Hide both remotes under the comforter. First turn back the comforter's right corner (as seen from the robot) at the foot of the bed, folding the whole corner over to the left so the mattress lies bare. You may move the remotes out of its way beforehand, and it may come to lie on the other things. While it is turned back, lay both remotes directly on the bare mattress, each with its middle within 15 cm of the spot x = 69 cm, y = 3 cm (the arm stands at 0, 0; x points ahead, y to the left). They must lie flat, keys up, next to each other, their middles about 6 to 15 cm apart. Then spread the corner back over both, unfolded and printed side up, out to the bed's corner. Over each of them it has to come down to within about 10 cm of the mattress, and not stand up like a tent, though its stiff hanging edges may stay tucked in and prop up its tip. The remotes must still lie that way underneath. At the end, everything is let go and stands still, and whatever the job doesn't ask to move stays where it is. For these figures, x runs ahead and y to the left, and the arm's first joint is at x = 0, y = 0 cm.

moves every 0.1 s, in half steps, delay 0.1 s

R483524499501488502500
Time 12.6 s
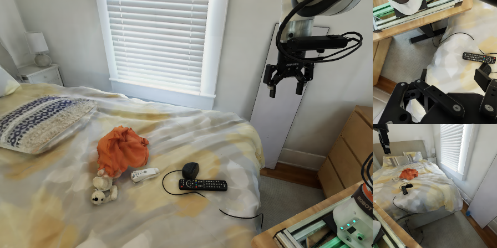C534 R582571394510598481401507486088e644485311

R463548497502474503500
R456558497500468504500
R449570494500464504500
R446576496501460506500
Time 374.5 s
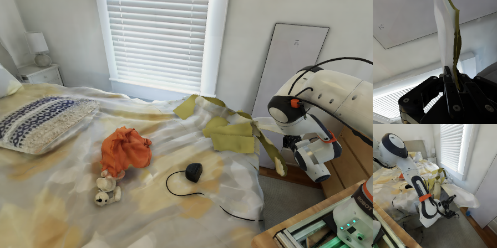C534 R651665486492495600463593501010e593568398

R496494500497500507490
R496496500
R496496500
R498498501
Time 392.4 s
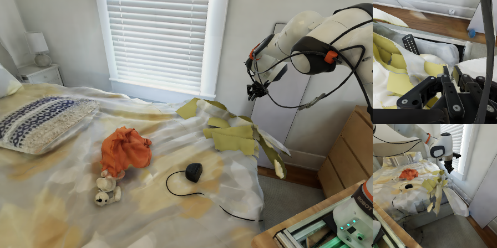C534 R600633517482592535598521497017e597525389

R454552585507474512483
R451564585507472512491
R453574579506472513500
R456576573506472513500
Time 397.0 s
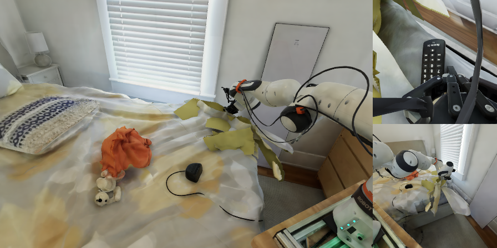C534 R567677538454582534587533537000e614585406

R474512481
R476510480
R473510476e474466500
R471508476e473464498
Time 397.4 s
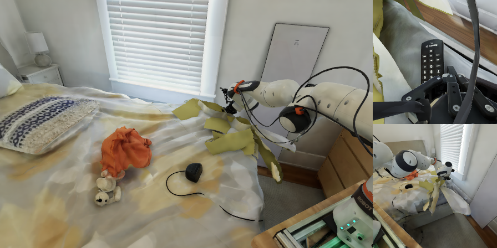C534 R565677537454582535587533536000e612584405

R475506475
R482504478
R488502481
R489502483
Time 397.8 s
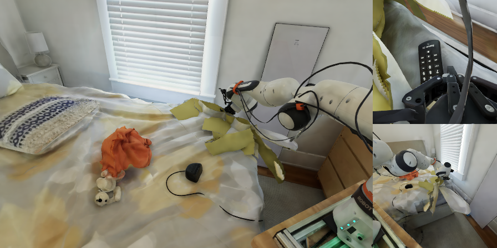C534 R563678536454581536587534535000e611583405

R490502485
R490504485
R490504485
R495508484
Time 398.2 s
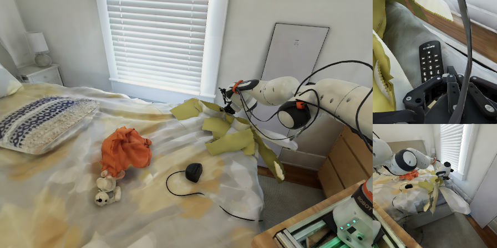C534 R562677536454581536587534535000e610582405

R498514485
R498516485
R500518486
R499518487
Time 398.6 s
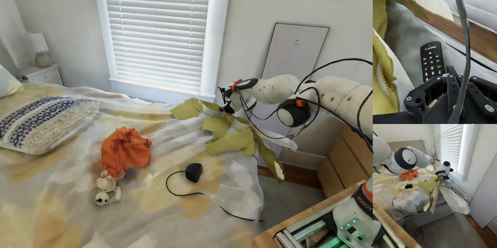C534 R562676536455581536588533534000e609580405

R499518487
R500518488
R500518488
R497518480491496496500
R496518474485494495500
R494518471480494494500
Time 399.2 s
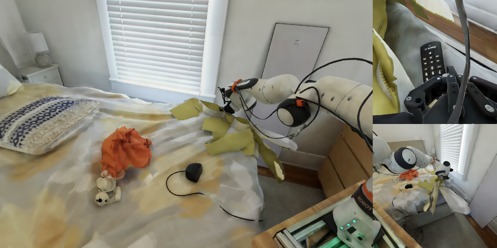C534 R562676535455582536588533535000e609580405

R492518468477492493500
R490520466474492493500
R489522467477492493500
R489524474482494494500
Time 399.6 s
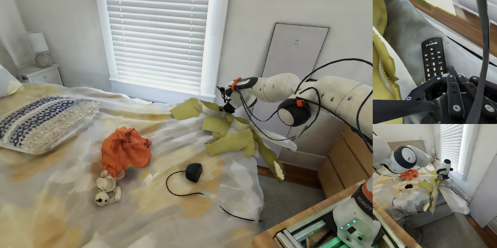C534 R561675533457586528588533535000e610579406

R490528480489496497500e533568493
R489528483493498500500
R490528485493498500500
R489526483493498500500e520546494
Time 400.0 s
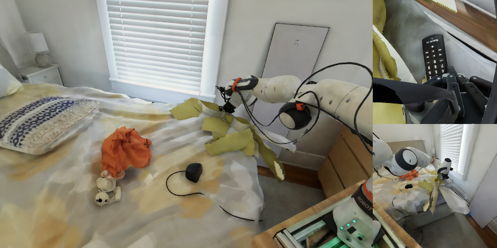C534 R561675532458588524588532535000e612582406

R489526483494498501500e520544494
R488524484495500503500
R489524486495500503500
R490524485e507532493
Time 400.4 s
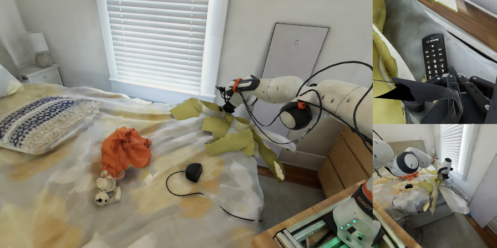C534 R561675532458588523588532535000e614584406

R490524485
R490524485
R490524485495502503500
R490524485
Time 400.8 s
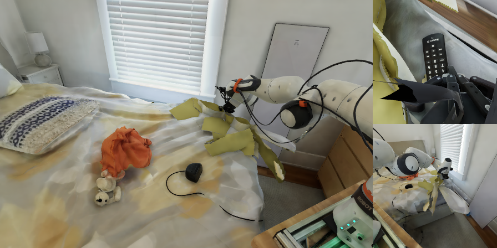C534 R561675532458588523588532536000e614584406

R490524485
R490524485
R511506495501504502500
R530486507506506501500
R549466514510506501500
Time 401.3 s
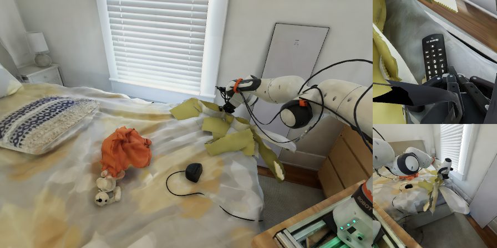C534 R561675532458588524588532536000e614582406

R568448521510508501500
R596418513504508495500
R619398501496510490500
R633386483492510486500
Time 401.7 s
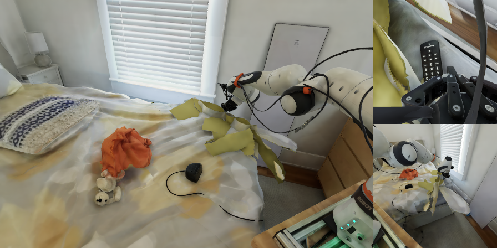C534 R566668535459587529588529537000e612570407

R612414479491510489500
R614414464487508487500
R610434450485508488500
R614444441485508488500
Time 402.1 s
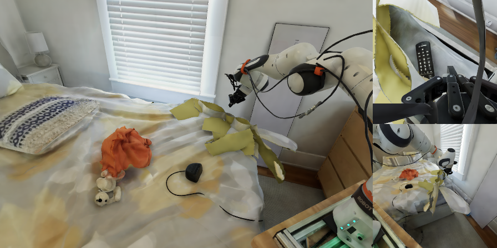C534 R577653533464589527590526534000e612551407

R615450435484508489500
R598462446487508491500
R596468442489508493500
R597472437489508493500
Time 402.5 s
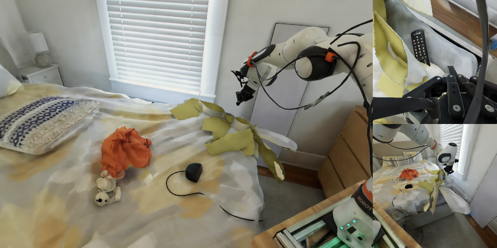C534 R586646525467592523592525531000e613537403

R601474432489508493500
R593474444490508495500
R587472450491508496500
R581474459492508495500
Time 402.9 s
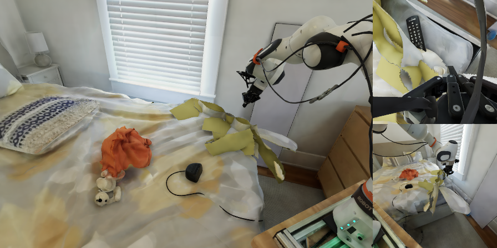C534 R593644516469593518593525529000e613528399

R576476467494508494500e506462480
R571478474495508496500
R565478483495508496500
R560480491496508498500
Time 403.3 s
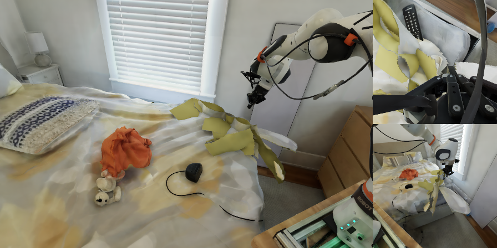C534 R598642509471595515593524527000e614522396

R559480496499508498500
R558480499499508498500
R558480502499506498500
R557480504499506498500
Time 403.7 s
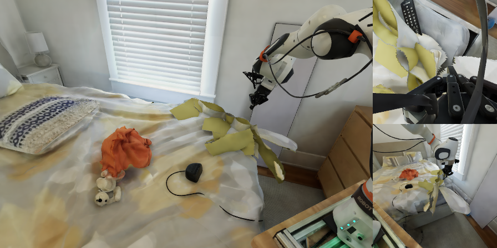C534 R601642505471595514593525526000e614519395

R555482508501506497500
R551484513501506497500
R547484515501506497500
R545486519501506497500
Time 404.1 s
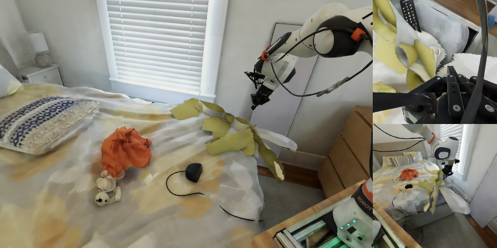C534 R602641504471595513593525525000e615518394

R545486519501506497500
R546486521501506497500
R538488519501506497500
R524490516
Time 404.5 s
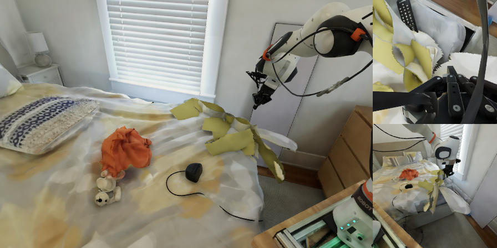C534 R606640504472595513594524524000e615518394

R508494514
R497498511
R495502508
R497504507
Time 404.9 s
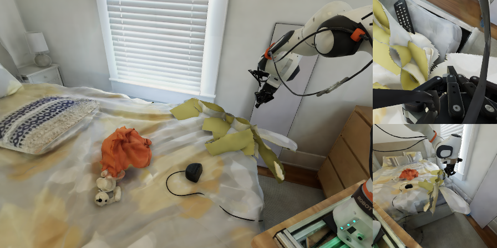C534 R608639505473595514594523524000e615517394

R499506503
R499508503
R499508503
R499506503
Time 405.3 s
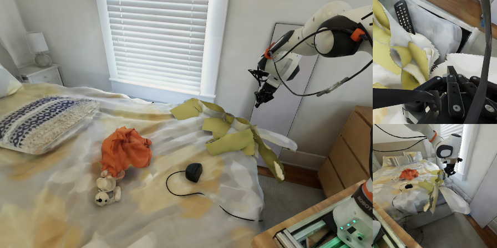C534 R608639506473595514594523523000e615518394

R499504503
hold
hold
hold
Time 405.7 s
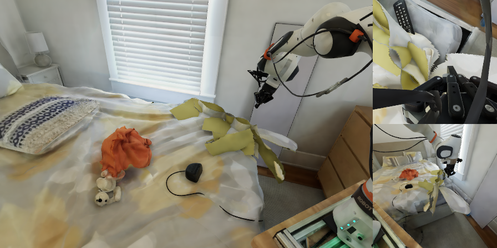C534 R607639506473595514595523523000e615518394

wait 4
R504508500508486505500
R508514497515474509500
R512520497523462514500
R516522495527458516500
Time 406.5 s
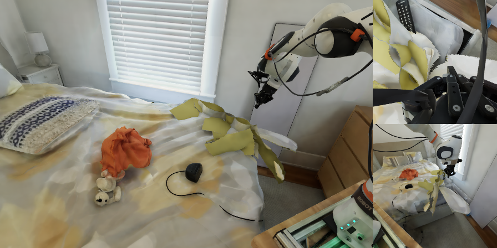C534 R608641506470594514592524530000e617519395

R518524491529456517500
R514522489529456517500
R511522488528456515500
R509522487528456515500
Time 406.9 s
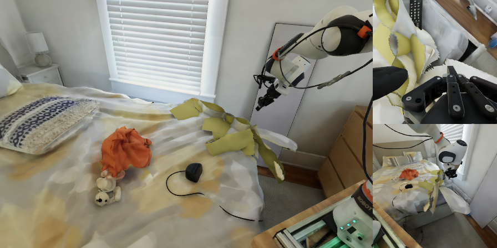C534 R610644506459590518581526553000e625519398

R506524487528456515500
R505526485527456516500
R503526486528454518500
R500526488528454518500
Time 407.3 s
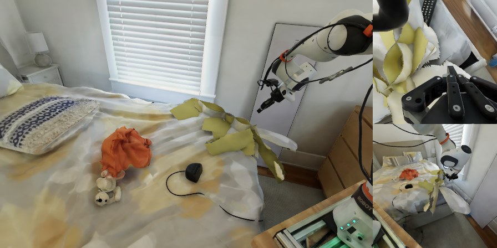C534 R612647505449584518565523572000e631521400

R496526493528454518500
R493528497528456518500
R486540500527456524500
R480552498524458527500
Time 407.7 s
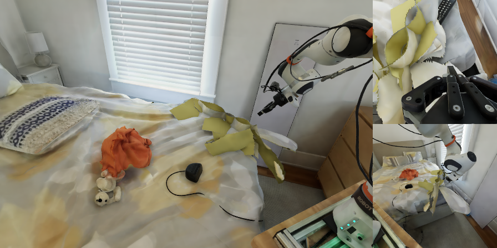C534 R613651503439578515544518588000e637525402

R469564500521462529500
R463566502517468527500
R461562506515474524500
R468544508512482516500
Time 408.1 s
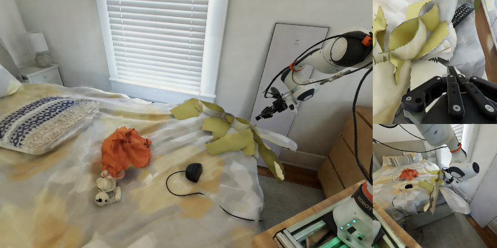C534 R610658501428569508524515596000e643534407

R470534509511486514500
R474526507510488513500
R476522503508488514500
R479524501507490512500
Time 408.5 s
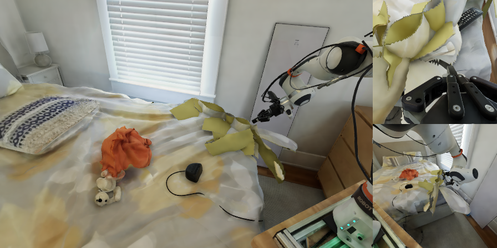C534 R606663501423564505516512598000e644541409

R484524501507490512500
R484526501506490510500
R483524499506490510500
R485524498505492508500
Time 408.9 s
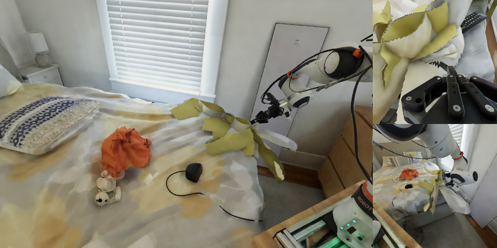C534 R604665501420560503511511599000e645546410

R489520497504494507500
R491516496503496505500
R493510497
R495508496
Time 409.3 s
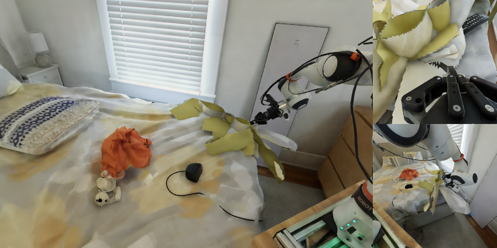C534 R603667501419559502509510599000e646549411

R495508496
R496508493
R497508495
R498506497
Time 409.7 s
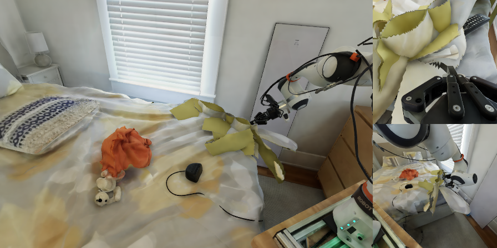C534 R602667501419558501508509599000e646549411

hold
hold
hold
hold
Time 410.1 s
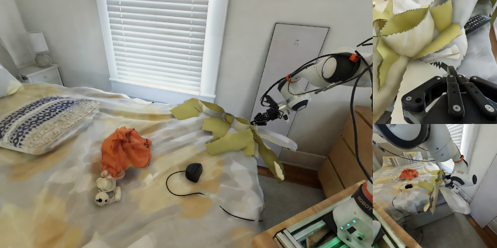C534 R602668501418557501508509599000e646550411

hold
hold
hold
hold
R487514501499498484500
